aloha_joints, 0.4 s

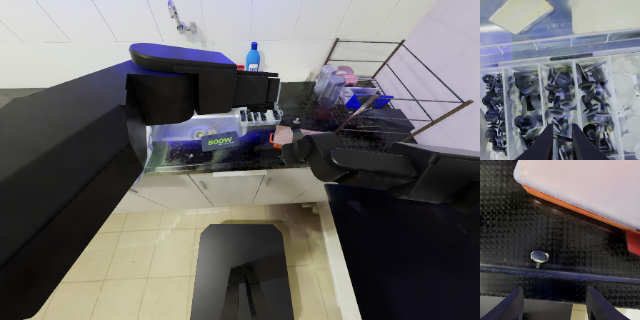R joints -48 41 84 -124 -52 -71 69, 473 -161 47, 37 5 -93, 18 -98 1, 41. L joints 77 6 -101 56 110 59 -31, 709 -60 62, 49 0 -87, -2 -100 -1, 13. Torso joints 20. Base. Camera 219 24 468, 50 -1 -87, 0 -100 1
[1.342, 0.096, -1.766, 0.972, 1.926, 1.022, -0.543, 0.13, -0.840, 0.715, 1.460, -2.165, -0.900, -1.245, 1.197, 0.41, 0.020, 0.000, 0.000, 0.000]

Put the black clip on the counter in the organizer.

[1.342, 0.097, -1.766, 0.972, 1.925, 1.022, -0.543, 0.00, -0.840, 0.704, 1.460, -2.179, -0.899, -1.240, 1.196, 0.42, 0.020, 0.000, 0.000, 0.001]
